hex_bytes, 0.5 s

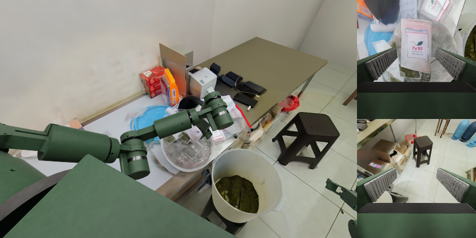R 669 747 281, 36 67 64, 87 0 -49, 85. L 67 695 552, -10 94 33, 71 30 -63, 83. Base. Head 26 48. Camera 888, -2 73 68, 100 3 0

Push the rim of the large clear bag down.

8008008008008008000007FE7FC835800800800009800800800800800
